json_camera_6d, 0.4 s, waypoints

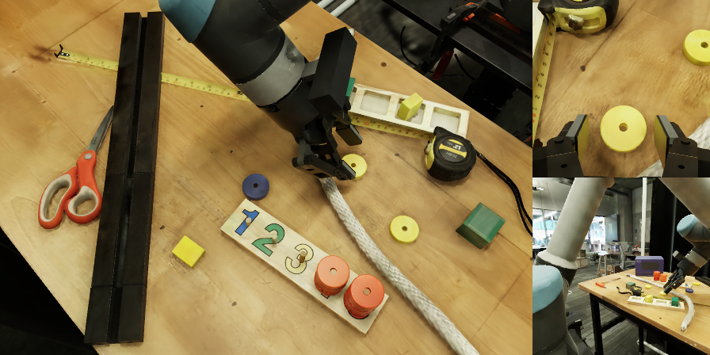R 107 -32 582, 61 49 62, -25 86 -44, 46. Camera 538, -1 -46 -89
{"arm": {"position": [0.107, -0.032, 0.582], "rotation": [0.754, -0.111, -0.647, -0.251, 0.862, -0.440], "gripper": 0.046}}

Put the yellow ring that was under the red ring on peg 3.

{"arm": {"position": [0.115, -0.025, 0.587], "rotation": [0.754, -0.114, -0.647, -0.249, 0.862, -0.441], "gripper": 0.047}}
